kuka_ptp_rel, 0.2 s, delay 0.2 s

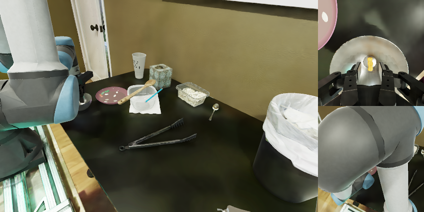R joints -292 -110 -145 -15 90 117, 257 270 45, 1 0 -100, -76 -65 0, 34. Camera 117 -469 501, 56 60 -57, 76 -65 7

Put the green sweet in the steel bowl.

PTP_REL {A1 -0.35, A2 3.33, A3 3.44, A4 -8.00, A5 -1.55, A6 2.74}
GRIP(34.6)
